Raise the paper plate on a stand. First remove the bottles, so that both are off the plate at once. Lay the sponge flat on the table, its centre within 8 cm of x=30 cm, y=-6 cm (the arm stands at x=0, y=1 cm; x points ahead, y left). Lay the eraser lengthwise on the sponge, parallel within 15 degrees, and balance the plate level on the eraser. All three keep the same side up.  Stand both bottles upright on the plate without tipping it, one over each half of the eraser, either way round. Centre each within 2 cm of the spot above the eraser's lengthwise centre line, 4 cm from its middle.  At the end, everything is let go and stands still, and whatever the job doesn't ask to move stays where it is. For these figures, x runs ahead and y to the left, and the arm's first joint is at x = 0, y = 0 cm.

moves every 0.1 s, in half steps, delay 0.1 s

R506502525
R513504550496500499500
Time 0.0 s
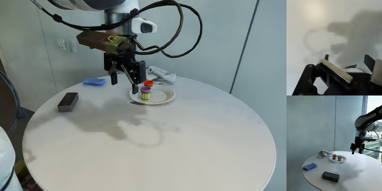C526 R488554367500600509420494560087e415469268

R523508596
R532510634492500500500
R540514666490502501500
R544518681489504503500
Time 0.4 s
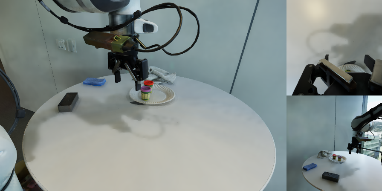C526 R490555376501600508419496559087e420466276

R547522684489504503500
R549524682489504503500
R544526660490504503500
R538528639490504503500
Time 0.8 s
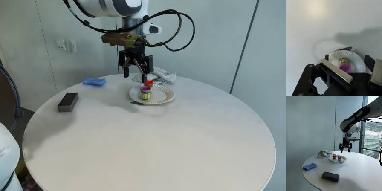C526 R496558400502600503419500559087e432463298

R526528599493504504500
R516524568495504504500
R505512538497504505500
R501500523499504504500
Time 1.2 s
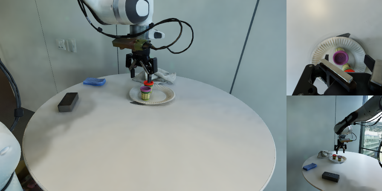C526 R501564413502600500419501559087e439465314

R496490514
R495488510
R492490509
R492492507
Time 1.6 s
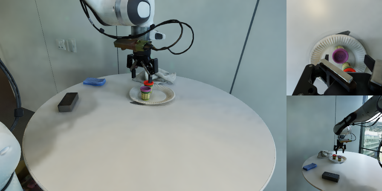C526 R501564415501600500419501559087e440466316

R493494504
R494496502
hold
hold
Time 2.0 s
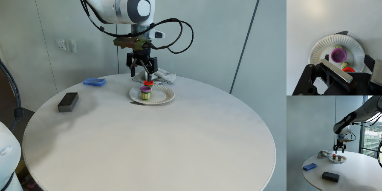C526 R500563416500600500420500560087e440466316

hold
hold
hold
hold
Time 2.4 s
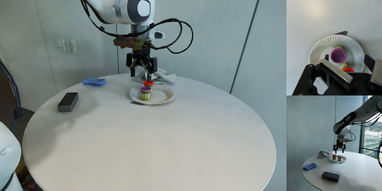C526 R500563416500600499420500560087e440466317

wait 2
R513512502
R527526506
R536542508
R543554510
R535566512
R526570511
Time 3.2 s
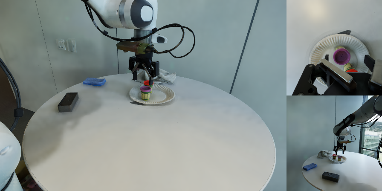C526 R503569416499600498421501562087e442467320

R517562509505496496500
R512550507506496498500
R509534502506496498460
R508520498506496498460
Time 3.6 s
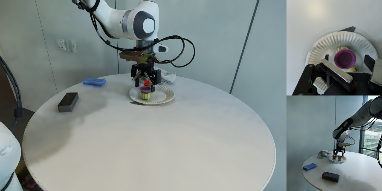C526 R505577417499600497422501562086e445469324

R507510496506496498460
R507506496506496498460
R507504496506496498460
R507504496506496498460
